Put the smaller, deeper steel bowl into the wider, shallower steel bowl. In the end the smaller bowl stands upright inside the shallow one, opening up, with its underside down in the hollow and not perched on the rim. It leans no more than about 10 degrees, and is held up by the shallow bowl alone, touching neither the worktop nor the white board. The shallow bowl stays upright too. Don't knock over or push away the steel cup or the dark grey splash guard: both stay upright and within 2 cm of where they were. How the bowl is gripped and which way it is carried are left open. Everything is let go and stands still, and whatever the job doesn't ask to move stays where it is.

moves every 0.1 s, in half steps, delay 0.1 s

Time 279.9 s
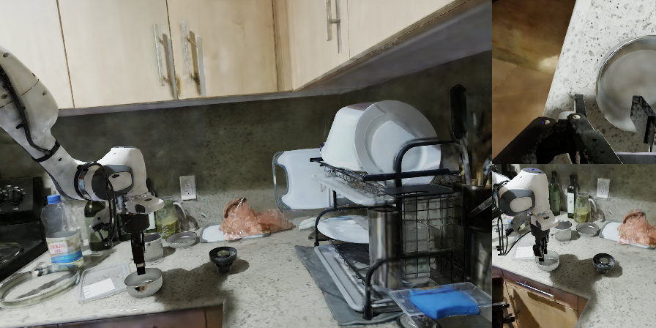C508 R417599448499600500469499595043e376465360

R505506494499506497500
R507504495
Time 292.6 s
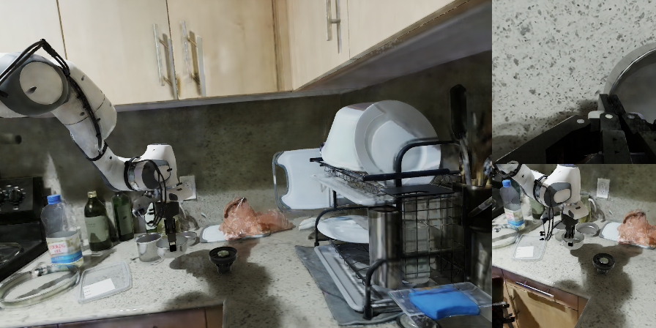C508 R432599483499600503471497596002e397475383

R536512595496504495497
R533514589496504494497
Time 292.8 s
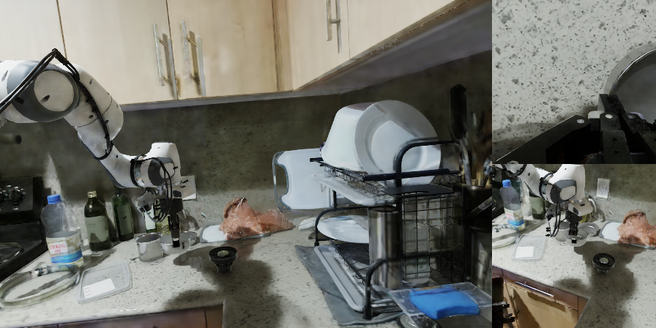C508 R434598489499600503471497596002e399478387

R527518595496504494497
R522520597495504493497
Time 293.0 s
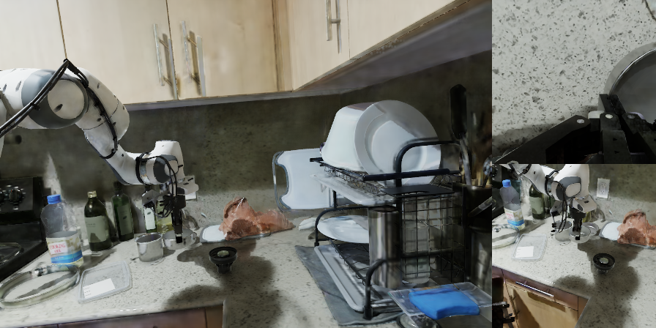C508 R435597495498600504471496596002e401481391

R519522591495504493497
R512524594495504493497
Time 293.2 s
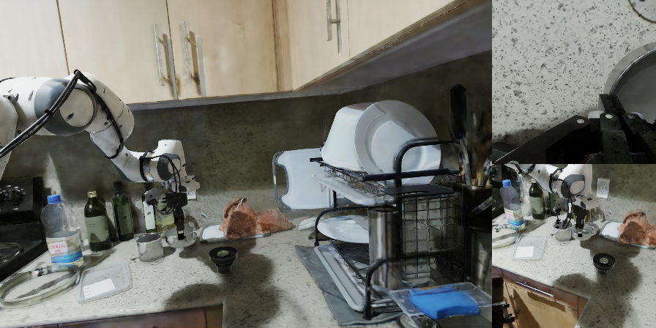C508 R435597502498600503471496596002e402484394

R509526597495504493497
R507526591496504491497
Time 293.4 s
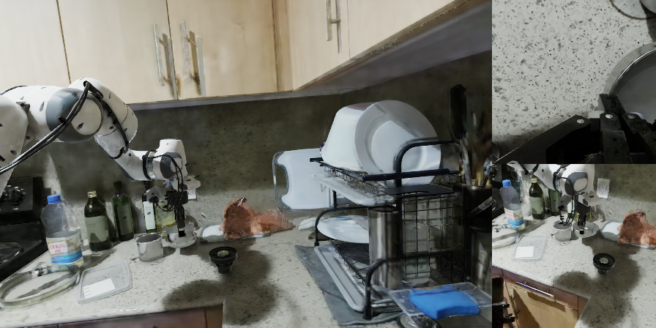C508 R434597508498600503471497595002e403488399

R501528590496504491497
R499530585496506491497
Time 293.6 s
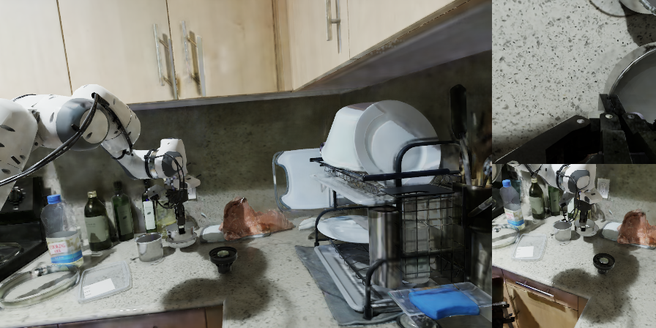C508 R432597514498600503470497595002e403492403

R500530579496506491497
R509530556496506491497
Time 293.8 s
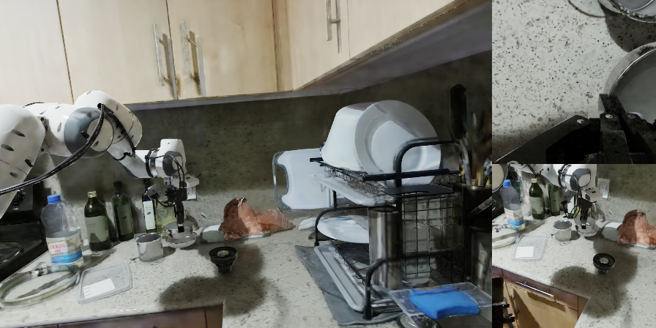C508 R430597520497600503470497595002e403496407

R511530548498506490497
R513528540497506489497
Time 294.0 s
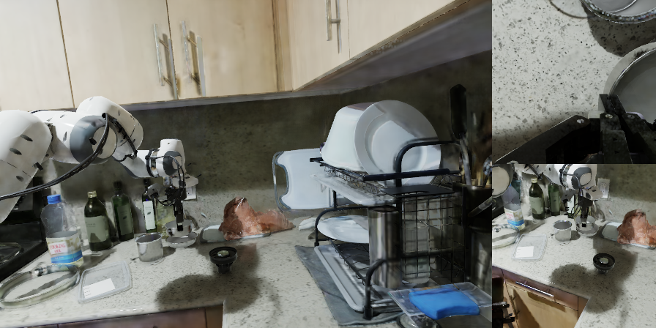C508 R429597524497600503470497595002e403499410

R510526537497504489497
R509526534497504489497
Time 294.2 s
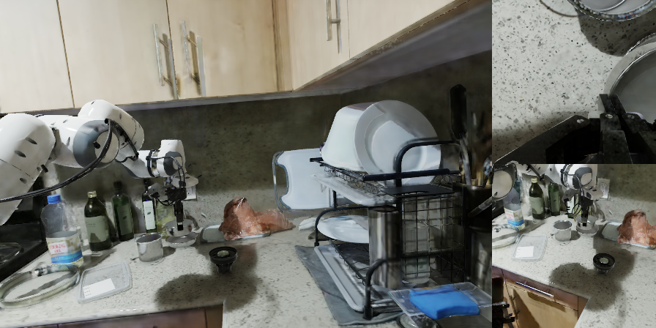C508 R428598527497600503471496596002e403502411

R509526530497504489497
R512528524497506489497
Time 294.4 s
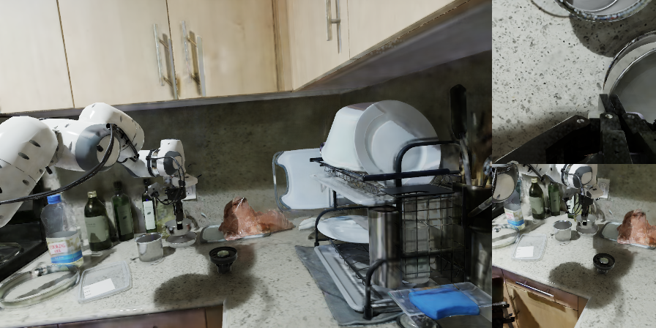C508 R427597529497600503470496595002e402504413

R513528523497506489497
R513528523497506489497
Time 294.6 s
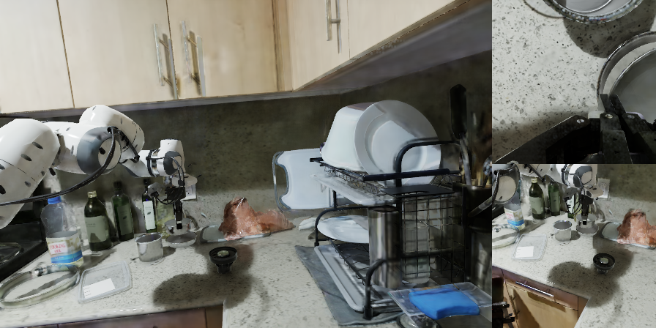C508 R426598531497600503470496595002e402505414

R514528521497506489497
R516528517497506489497
